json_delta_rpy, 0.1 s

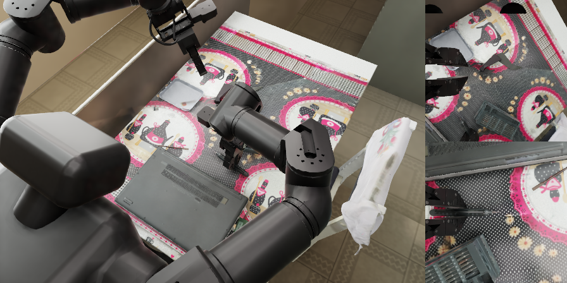R 453 -83 18, 0 0 -100, 99 -13 0, 17. L 605 136 209, 23 -18 -96, -61 -80 0, 20. Camera 9 -286 933, 45 28 -85, 54 -84 0

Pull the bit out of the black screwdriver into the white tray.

{"right": {"grip": 0.00}, "left": {"grip": 0.18}}
